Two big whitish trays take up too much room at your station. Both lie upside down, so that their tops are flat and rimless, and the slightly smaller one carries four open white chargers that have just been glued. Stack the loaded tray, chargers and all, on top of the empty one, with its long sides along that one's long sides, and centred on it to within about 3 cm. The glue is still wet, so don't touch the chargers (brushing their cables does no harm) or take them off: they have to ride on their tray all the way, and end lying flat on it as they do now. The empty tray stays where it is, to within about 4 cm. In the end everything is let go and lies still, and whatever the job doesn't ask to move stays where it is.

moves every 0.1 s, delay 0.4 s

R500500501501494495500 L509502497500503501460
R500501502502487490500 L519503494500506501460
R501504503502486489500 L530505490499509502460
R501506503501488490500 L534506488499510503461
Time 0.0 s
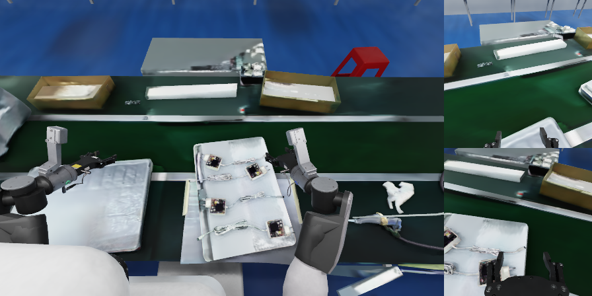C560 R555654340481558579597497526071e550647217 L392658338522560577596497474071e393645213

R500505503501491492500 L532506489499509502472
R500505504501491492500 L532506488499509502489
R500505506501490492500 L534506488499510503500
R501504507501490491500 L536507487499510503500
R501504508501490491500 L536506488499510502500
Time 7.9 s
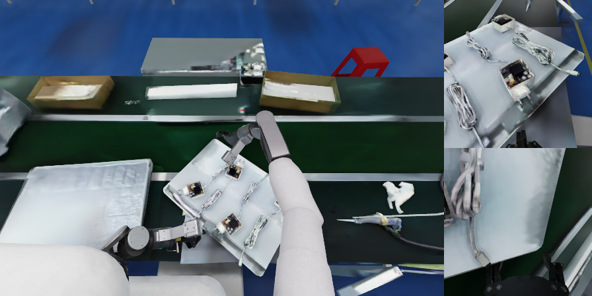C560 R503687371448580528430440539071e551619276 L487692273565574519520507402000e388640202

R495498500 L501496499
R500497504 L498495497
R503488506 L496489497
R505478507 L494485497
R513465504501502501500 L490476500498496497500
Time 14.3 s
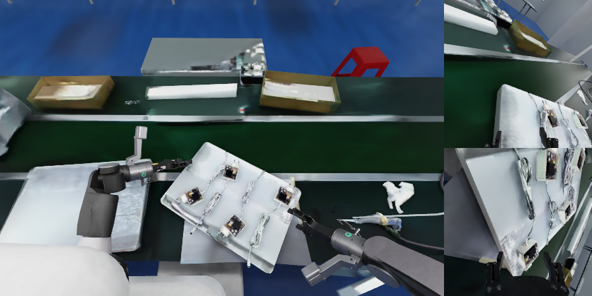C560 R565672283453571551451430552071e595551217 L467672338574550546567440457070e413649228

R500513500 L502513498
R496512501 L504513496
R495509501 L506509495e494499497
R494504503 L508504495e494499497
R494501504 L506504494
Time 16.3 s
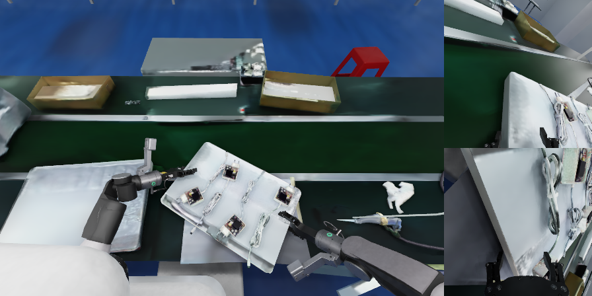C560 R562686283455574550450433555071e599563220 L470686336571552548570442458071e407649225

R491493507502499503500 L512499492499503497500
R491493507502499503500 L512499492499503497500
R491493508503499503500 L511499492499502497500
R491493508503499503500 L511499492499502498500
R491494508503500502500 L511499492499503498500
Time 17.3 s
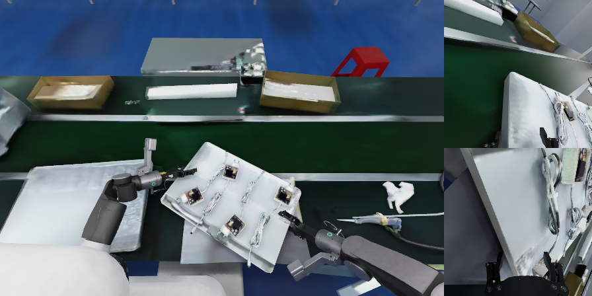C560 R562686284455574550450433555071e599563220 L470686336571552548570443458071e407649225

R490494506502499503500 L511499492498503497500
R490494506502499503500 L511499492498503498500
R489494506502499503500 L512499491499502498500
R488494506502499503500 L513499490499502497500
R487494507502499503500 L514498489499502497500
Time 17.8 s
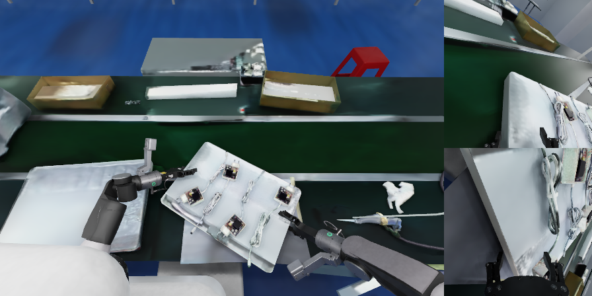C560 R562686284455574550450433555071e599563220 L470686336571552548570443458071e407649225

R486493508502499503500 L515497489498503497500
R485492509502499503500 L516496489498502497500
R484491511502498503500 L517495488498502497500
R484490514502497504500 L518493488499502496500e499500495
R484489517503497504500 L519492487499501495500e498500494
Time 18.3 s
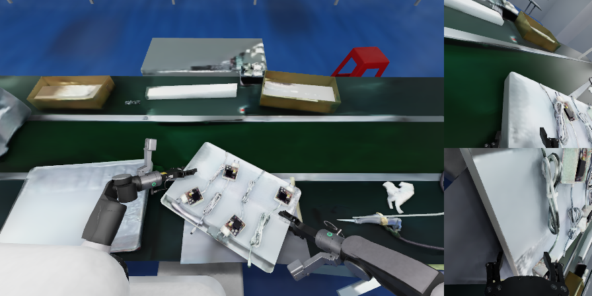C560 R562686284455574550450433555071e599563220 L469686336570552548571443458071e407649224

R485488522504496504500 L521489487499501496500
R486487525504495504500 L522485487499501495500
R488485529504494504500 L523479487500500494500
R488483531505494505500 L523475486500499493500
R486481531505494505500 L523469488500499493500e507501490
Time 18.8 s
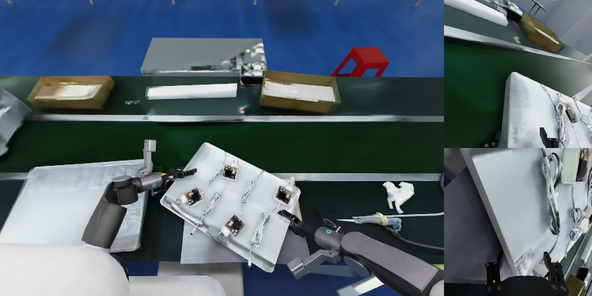C560 R562686285455576547448435555071e599563220 L469686335567554551574444462071e407649223

R484481530504494506500 L522467489500500493500e504500493
R480481530505494506500 L519466488501501494500
R478482530505494506500 L517468487500500494500
R471483528504494506500 L512471488500499493500
R468484528504494506500 L509473488501500493500e493499491
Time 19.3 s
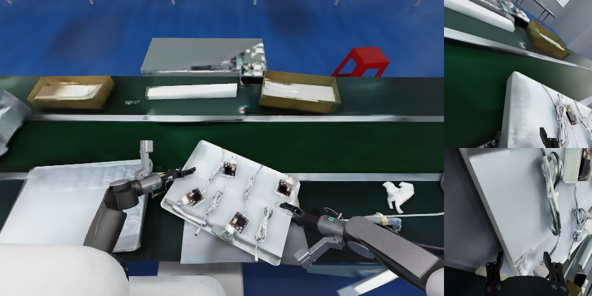C560 R565685292452577543443436551071e599567220 L468680334562555557577445469071e410649218

R462484527504493507500 L503479488500500493500e484498491
R458483526504493507500 L500483487500500495500
R453483524504494507500 L495487486500500494500
R449482522504494507500 L491489486500500494500e484495484
R443482518504493508500 L486491485500500494500e480494484
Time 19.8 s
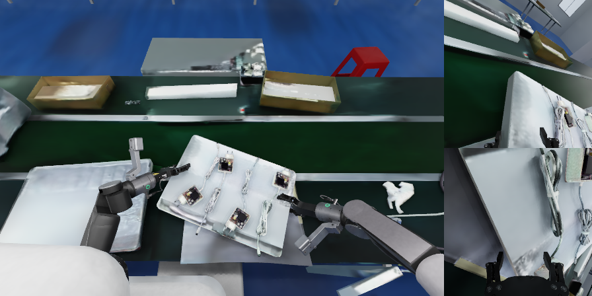C560 R562684300449577538438436546071e600572222 L463671333556554562580445476071e411649214

R439481515504493509500 L483491486501500495500
R449481512504495508500 L494490488501501495500
R450480510503496508500 L496490488500502494500
R446479509503496507500 L492490487500502494500e482492487
R443477509503495508500 L488492488501501495500e479490487
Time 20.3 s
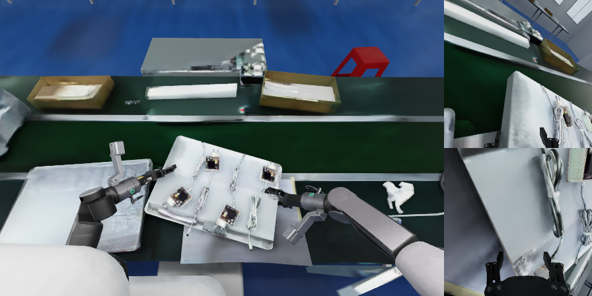C560 R549684306446577534434436540071e600580225 L446670329550554567582445484071e402646207

R442474507503495509500 L487493488501501495500
R443473507503495508500 L487494487501502494500
R444473506503495508500 L489494488501502495500
R444472505503495508500 L488495488500501495500
R443471504503495508500 L487496487500501494500
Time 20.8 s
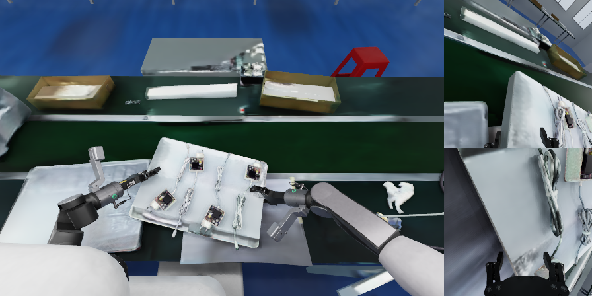C560 R536682307445577531432437538071e599585227 L432670327547555569582444488071e394643201

R444471503503495508500 L488496489500502495500e486489489
R443471503503495508500 L487495489500502495500e485488490
R442472502503495508500 L486493489501502494500
R444472501503495508500e492525510 L488493490501501495500
R444473500502494508500e490527511 L488493490501501495500
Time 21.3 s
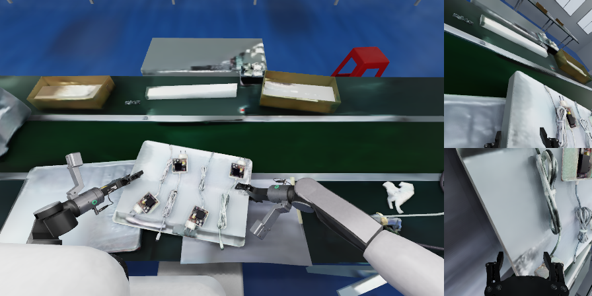C560 R522679308444577529431437535071e598590230 L417671323543555572583445492071e389639195

R443477499501495508500 L487491490501501494500
R444477498501495508500 L488491491501502494500
R444477498502495508500 L488491492501502495500
R443480496502495508500 L487491491502502495500
R445482495502494508500 L489491492502502495500
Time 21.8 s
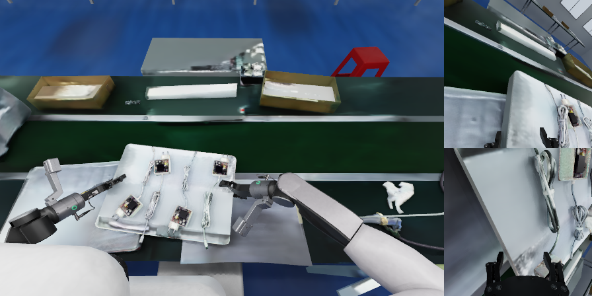C560 R506675309443577528430436532071e596599234 L401672320540555573583445496071e383633191

R445482494501494507500 L489492492501502495500
R444482495501495507500 L487490492501502494500
R446482496502495507500 L489490493502502494500
R447482496502495507500 L490491493502502494500
R446482495501495507500 L488491493502502494500
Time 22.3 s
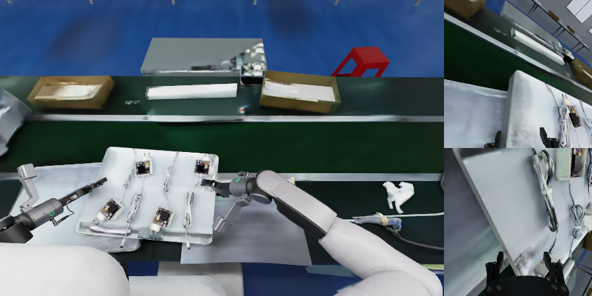C560 R490673310441576526429435529071e589610242 L384672316536556574584445500071e379629188

R447482494501495507500e473524516 L489491494502502495500
R447482495501495507500e471523515 L489490495502502495500
R445482495501495507500 L487490495502502495500
R447481495501495507500 L488491496502502495500
R447481493501495507500 L488491495502502495500
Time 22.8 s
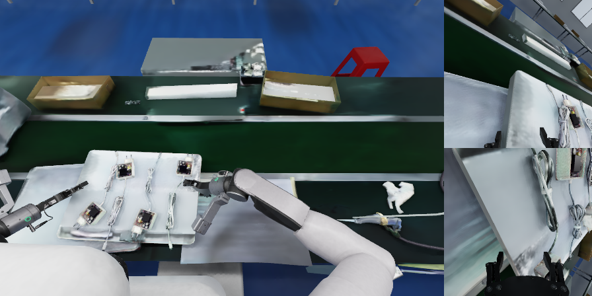C560 R473673309440576523428435526071e580619250 L367672312533556576583445505071e375624187

R446481493501496507500 L486491495502502495500
R447481492501495507500 L487491496503502495500
R447481492501495507500 L486491497503502496500
R446481492501495507500 L485491496502503496500
R447481491501495507500 L486491497502503496500
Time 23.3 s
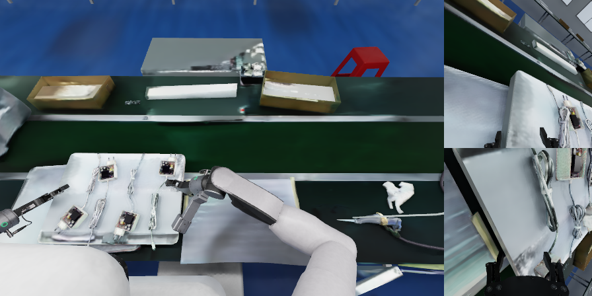C560 R457673309439576521428435524071e568627256 L351672308530557577583444509071e370620188

R447480492501495506500 L485491497502502495500e493497509
R446480492500495506500 L484491497503502495500e493497510
R454480492501496507500 L491489501504502496500
R455480492501496507500 L492489502503502496500
R452481492500496506500 L489490501503502496500
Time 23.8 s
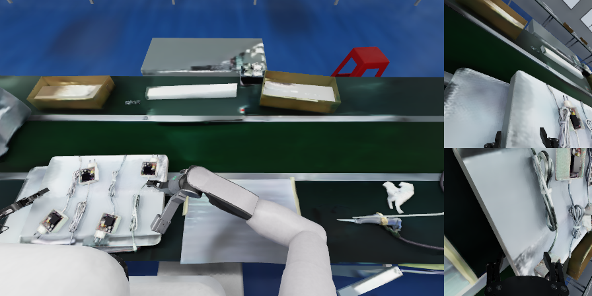C560 R441673309438576519427435522071e555631263 L335672304528557577582444511071e365616190

R450480491501495507500 L486491501503502496500
R454480491501495507500 L489492501503502496500
R460482492501496506500 L494492502503502496500
R463482492501496506500 L496492503503502497500
R469483492500497507500 L500493504503503497500
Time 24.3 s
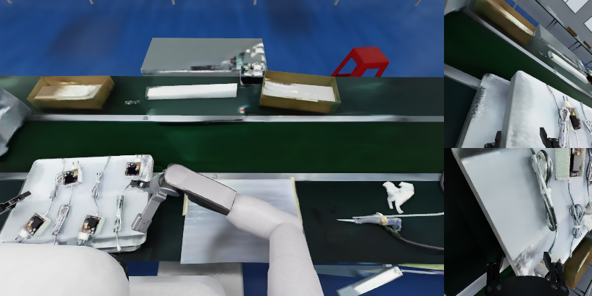C560 R425672309437576517427435520071e541632268 L319672300525557578581444515071e361613195

R473483493500497507500 L503493505503503497500
R480486494501497506500 L507494505503504497500
R484489494501497506500 L509495506503504497500
R487491495500497506500 L510497506503503497500
R490493495500498505500 L510498505503503497500
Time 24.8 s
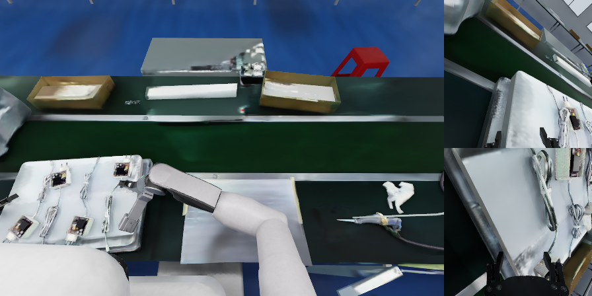C560 R417673309437576516427435518071e534631270 L311672299524557579581443517071e358611199

R490492495500499505500 L510497505503503497500
R491492495500499505500 L509496504503503497500
R493492496500498505500e503497503 L508495504503503498500
R494493496500498504500e504496504 L508495503502503498500
R495493498501499503500 L507495503502502498500
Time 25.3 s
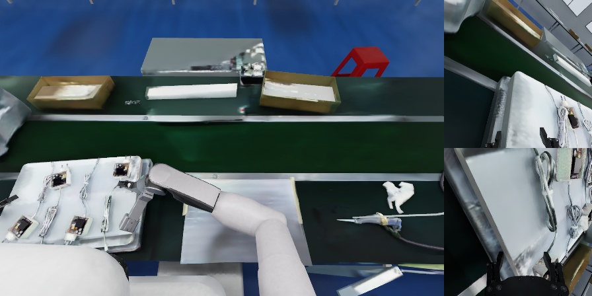C560 R416674309435575515427434517071e534631270 L310674298525557579580442516071e357610202

R496495498501499503500 L506496503503502498500
R496495498500499503500 L505496503503502498500
R496495498 L505496503
R496495498 L506496503
R496495498 L506497503
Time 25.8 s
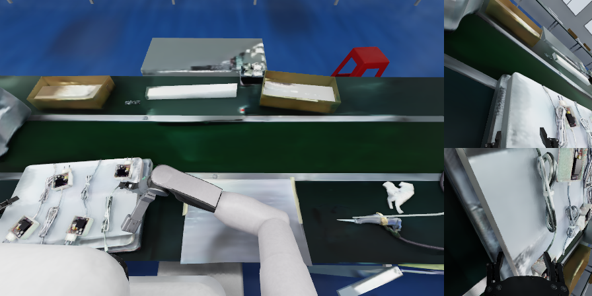C560 R416675308434573515428432516071e535631270 L310675297526556579580442514071e357610202

R496495498 L506496503
R496495498 L505496503
R496495498 L505496503
R496495498 L506497503
R496495498 L506497503
R496495498 L505496503
R496495498 L505496503
R496495498 L506497503
R496495498 L506497503
R496495498 L505496503
R499499499 L503499502
R501502500 L500501501
R507500500 L496499500
R514499500 L491498499
R520489503 L489488499
R522480504 L491478500
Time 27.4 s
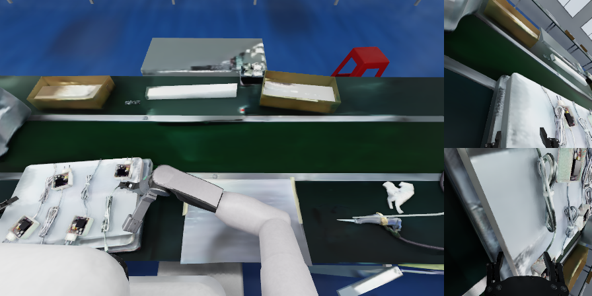C560 R416675308432572515430431516071e537631270 L310675298528554580579440512071e356610204

R520469505 L494468500
R518464507 L496464500
R514464507 L497465500
R512466506 L498468499
R508475505 L499476499e497486491
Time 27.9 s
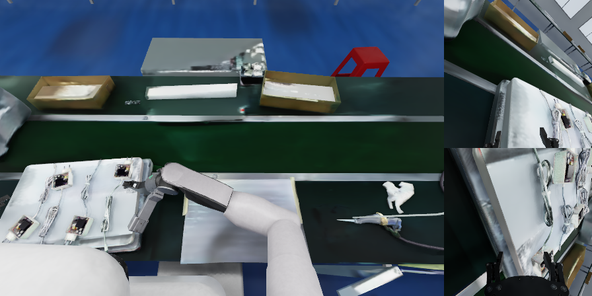C560 R423669307432572513430431516071e542630270 L307669297529553580579440512071e354607206

R506483506 L499483500e497488494
R504492504 L500494498
R504497504e504495503 L500498499
R503500504e504496502
R503502503
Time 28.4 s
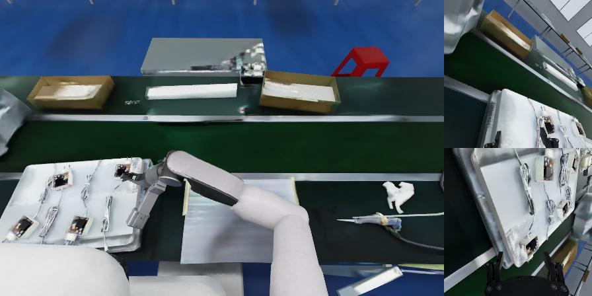C560 R427654308432572514430430516071e546626272 L305654298529553580579440512071e353601201

R503502502
R503502502
R502502501
R501501501
hold
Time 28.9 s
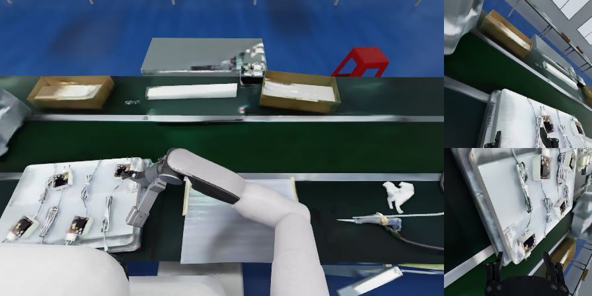C560 R428652309431571514430430516071e546625273 L305653297529554579579440512071e352600201

hold
hold
hold
hold
hold
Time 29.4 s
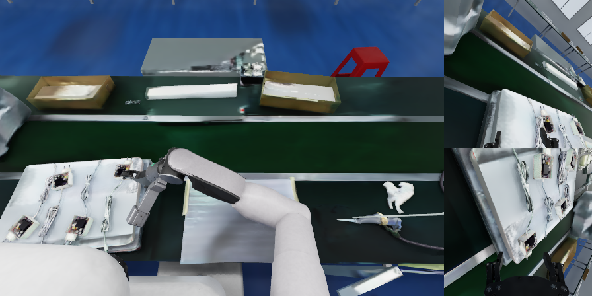C560 R428653309432572514430430516071e547625273 L305653297529554579579440512071e352600201

hold
hold
hold
hold
hold
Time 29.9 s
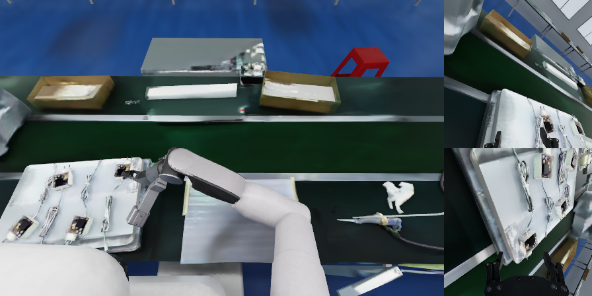C560 R428653309432572514430430516071e547625273 L305653297529554579579440512071e352600201

done
